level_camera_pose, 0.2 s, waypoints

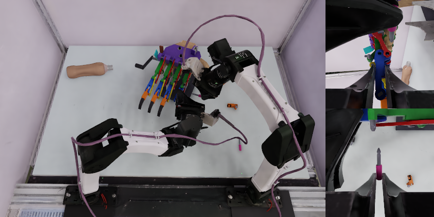R 142 748 497, -46 87 20, 37 -1 93, 9. L 59 744 498, 12 6 99, -2 100 -5, 14. Camera 958, -1 86 51, 100 1 0
R536687374454587520537499593009 L515686375512506599498600495014

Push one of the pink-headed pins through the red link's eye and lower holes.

R536687374454587520537499593000 L515686375513506599498600494000
